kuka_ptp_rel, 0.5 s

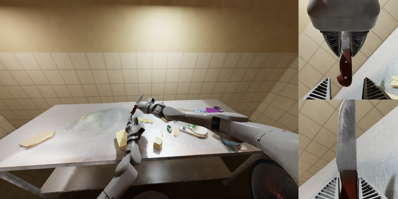R joints 10 -31 -84 -90 125 13 -24, 732 122 185, 73 54 -41, 4 -64 -76, 30. L joints 63 15 32 -112 37 33 26, 610 139 157, 99 11 -4, 4 -65 -76, 54. Base. Camera 47 24 658, 86 -3 -50, -3 -100 0

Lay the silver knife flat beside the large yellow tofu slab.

R: GRIP(16.1)
L: PTP_REL {A1 -5.27, A2 -1.23, A3 -0.80, A4 6.52, A5 -1.32, A6 -1.97, A7 0.17}
L: GRIP(54.7)
